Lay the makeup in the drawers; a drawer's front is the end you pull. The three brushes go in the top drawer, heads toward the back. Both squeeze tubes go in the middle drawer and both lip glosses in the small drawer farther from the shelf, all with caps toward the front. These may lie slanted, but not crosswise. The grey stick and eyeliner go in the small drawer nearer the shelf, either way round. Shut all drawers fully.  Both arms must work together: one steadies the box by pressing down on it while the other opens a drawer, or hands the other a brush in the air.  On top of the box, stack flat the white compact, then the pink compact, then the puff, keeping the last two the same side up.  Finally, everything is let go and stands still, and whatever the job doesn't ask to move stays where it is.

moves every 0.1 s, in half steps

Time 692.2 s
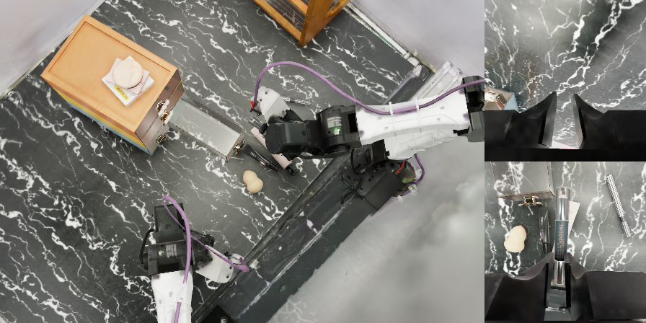C577 R517790327453582533560502580016 L465796271511598514470517406023

R441458499492490500490
R432462502493490501490
R426470505493490504490
R409470510491490506490
R425472506493490507490
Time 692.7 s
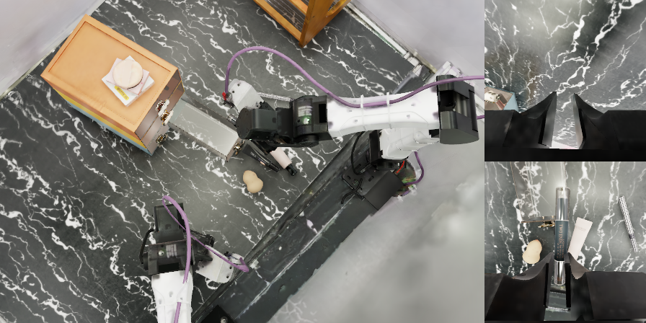C577 R504788329456585527559505581016 L465796271511598514470517406023

R419472509494490511490
R412472510494490514490
R395474513493490515490
R412476510494490514490
R415486513493490515490
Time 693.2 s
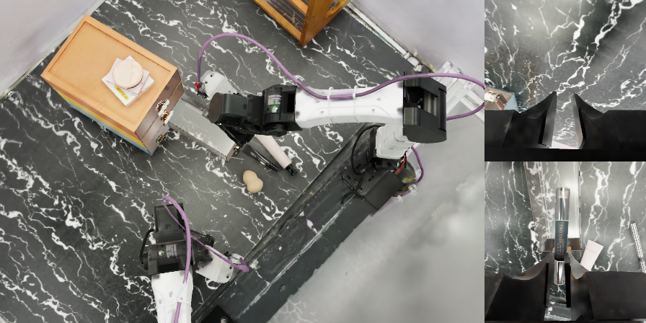C577 R492789332454586522558510581016 L465796271511598514470517406023

R415492513493488518490
R421490510496490518490
R436504506497490517490
R456512501500492514490
R465522501501492516490
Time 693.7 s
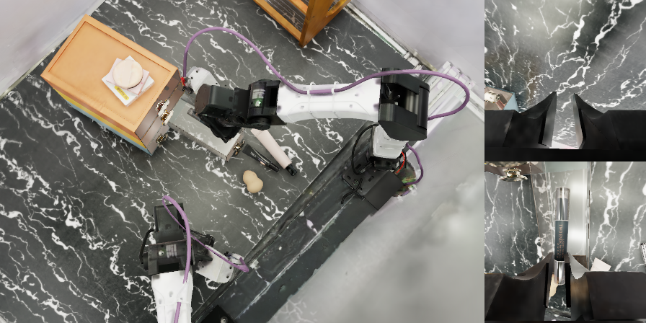C577 R483793334450585518556516581016 L465796271511598514470517406023

R476540498503492511490
R484538498501494507490
R483530500501494507490
R479516501503494509490
R482516501504494510490
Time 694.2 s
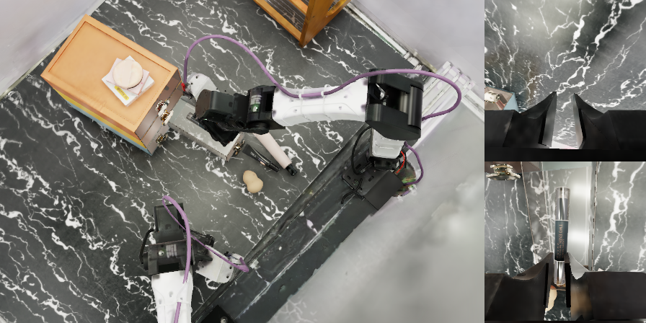C577 R482801333450585517555516582016 L465796271511598514470517406023

R486518500504494507490
R489514500503496506490
R486510500503496506490
R486508500504496507490
R489510500503496506490
